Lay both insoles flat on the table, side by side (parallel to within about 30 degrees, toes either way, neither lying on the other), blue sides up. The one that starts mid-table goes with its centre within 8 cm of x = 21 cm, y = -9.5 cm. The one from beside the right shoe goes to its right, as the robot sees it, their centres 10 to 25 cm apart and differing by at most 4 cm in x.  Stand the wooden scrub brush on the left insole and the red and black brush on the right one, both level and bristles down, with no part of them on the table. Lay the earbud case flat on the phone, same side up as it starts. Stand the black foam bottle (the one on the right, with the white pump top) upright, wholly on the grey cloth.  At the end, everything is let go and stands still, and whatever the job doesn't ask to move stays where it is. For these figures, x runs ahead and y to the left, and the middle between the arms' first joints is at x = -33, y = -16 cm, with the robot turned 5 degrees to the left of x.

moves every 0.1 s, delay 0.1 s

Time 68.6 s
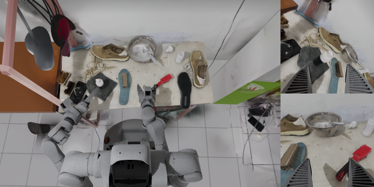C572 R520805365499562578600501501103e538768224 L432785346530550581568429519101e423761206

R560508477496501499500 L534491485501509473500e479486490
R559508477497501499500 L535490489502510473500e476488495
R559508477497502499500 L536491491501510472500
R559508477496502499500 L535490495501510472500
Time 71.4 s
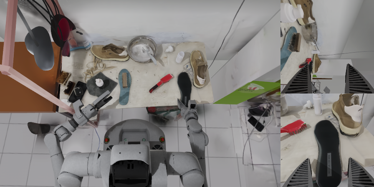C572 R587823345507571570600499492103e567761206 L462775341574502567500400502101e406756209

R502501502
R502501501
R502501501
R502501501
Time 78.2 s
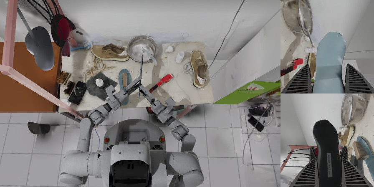C572 R506774350435501576501600500064e544764211 L508775364574502567500400502101e414767229

hold
L500500500500500500460
L500500500500500500460
L500500500500500500460
L499501500500500500460
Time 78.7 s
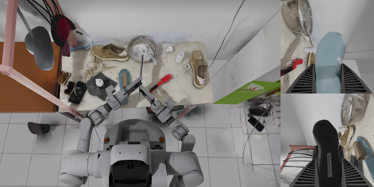C572 R506774350435501576501600500064e544764211 L508774364574501567500400502072e414767229

L499501500500500500460
L500501500500500500460
hold
hold
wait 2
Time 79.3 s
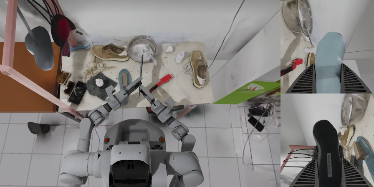C572 R506774350435501576501600500063e544764211 L508774364574501567500400502072e414767229

R500499500500499500538
R500499500500499500538
R500500500500500500534
R500502500500500499508
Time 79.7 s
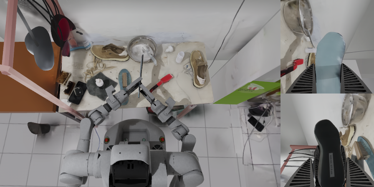C572 R506773351434500575500600500095e545764211 L508775364574502567501400502072e414767229

R500502500
hold
hold
R512499495
R523498490
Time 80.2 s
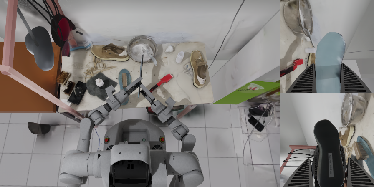C572 R507774350434501576501600500099e545764211 L508775364574502567501400502072e413766229

R535499486501501491500 L491500500500500506490
R541502485501501482500 L482502501501499512490
R535503488502501475500 L486510499502499521490
R526505492502502471500e521489481 L496520496502500527490
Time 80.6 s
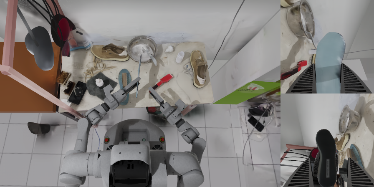C572 R522773347437510577518598502099e553762207 L504777364573510568512401502072e411766228

R524506494502503470500e516488481 L501523496503499530490
R526505495503503470500 L503524496503499530490
R526505496503502470500 L503521497503499530490
R526504497503503470500 L502520499503499530490
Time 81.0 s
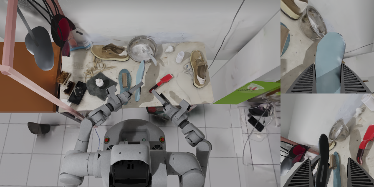C572 R532776344448531580557582505099e559758201 L505789361562539568552415501072e410765230

R525503497503503470500 L503518500504499530490
R523502496503502471500 L504518499504499530490
R524502495503502471500 L504518499503499530490
R524502495503503471500 L504518500503499530490
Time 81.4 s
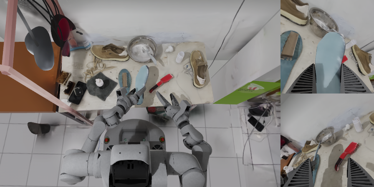C572 R543779344468546583586550506099e562753195 L506800358539560570584445500071e417769239

R523502495503503472500 L504520502503500530490e582514497
R523502495503502473500e527475482 L510524497501500529490
R518503496502501478500e529479488 L512537502500500523490
R512502496501500484500 L508547514500500517490
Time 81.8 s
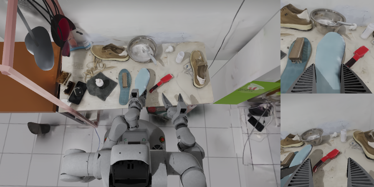C572 R554780343491550586599512503099e567745188 L507810358510569572599486499071e441773243

R506500498501500492500 L499540518501499511490e513499510
L499529514501499506490e513499499
L502515504
Re505500501 L500505502
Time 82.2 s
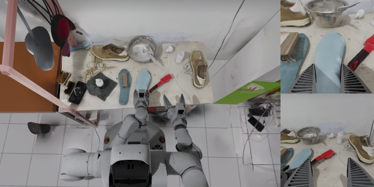C572 R556781342496549587600502503099e572742186 L508824363500570572600500499071e447773247

Re505500501 L498500502
L498500502
L498500502
L498500502
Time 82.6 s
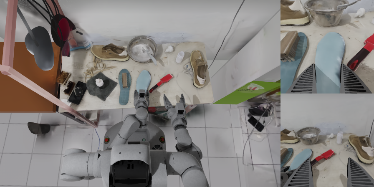C572 R556780342496549587600502503099e573741186 L508825363500570572600500500071e447773247

L498500502
hold
hold
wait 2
L500500500501500500532
